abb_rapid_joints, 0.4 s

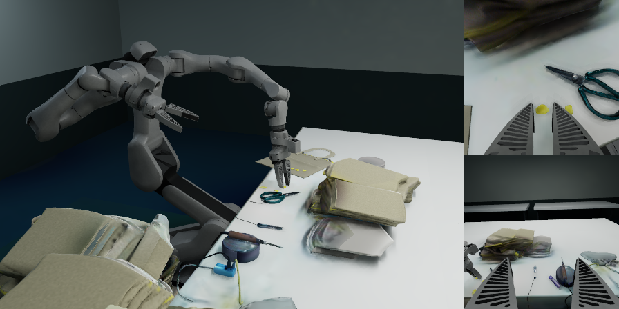R joints -136 -30 103 -167 135 -57 -37, 352 -334 385, 93 0 -38, -1 -100 -3, 119. L joints -6 19 110 -57 -131 60 28, 606 87 20, 16 -7 -98, -38 -93 0, 36. Camera 997 -1668 808, -32 88 -34, 94 34 0
T_ROB_R: MoveAbsJ [-136.3,-30.2,103.2,-167.3,135.3,-57.2,-37.1], vmax, fine, tool0;
T_ROB_R: g_MoveTo 119.1;
T_ROB_L: MoveAbsJ [-6.1,19.2,110.2,-57.4,-130.7,59.6,28.2], vmax, fine, tool0;
T_ROB_L: g_MoveTo 35.6;

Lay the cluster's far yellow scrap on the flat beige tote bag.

T_ROB_L: MoveAbsJ [-5.8,19.1,110.3,-57.2,-130.5,59.4,28.2], vmax, fine, tool0;
T_ROB_L: g_MoveTo 37.3;
